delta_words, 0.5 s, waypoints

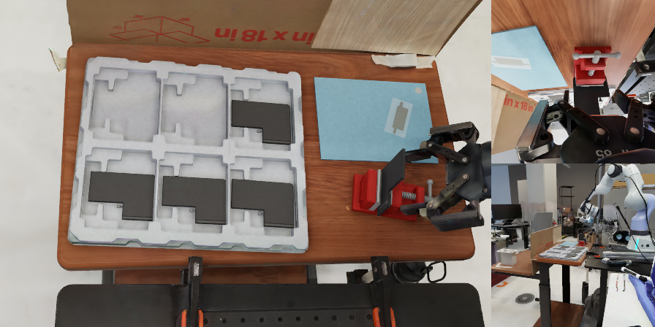R 357 785 329, -71 70 6, -12 -3 -99, 78. Camera 851, 15 91 40, 99 -16 0

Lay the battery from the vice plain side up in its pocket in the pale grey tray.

R left 9 up 10 away 8 tipaway 2 tipleft 3
